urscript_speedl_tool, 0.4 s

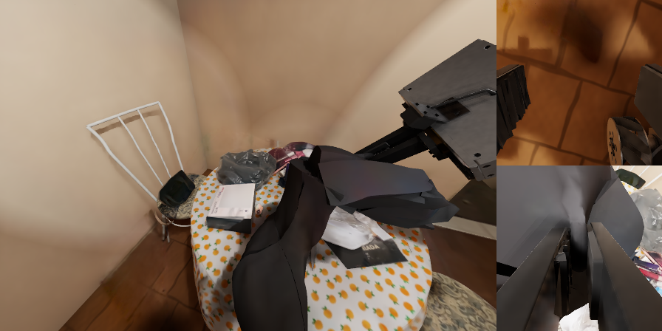R 194 157 224, -59 77 24, 2 -29 96, 9. L -447 908 48, 0 97 23, 100 1 -4, 72. Base. Camera 510, 0 60 80, 100 0 0

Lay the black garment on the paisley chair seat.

speedl(in_tool([-0.183, 0.020, -0.210, -0.51, -0.13, 0.25]), a=5) # right
rq_move(255) # right
speedl(in_tool([0.000, 0.000, 0.000, 0.00, 0.00, 0.00]), a=5) # left
rq_move(0) # left
set_base([0.000, 0.000, 0.004])
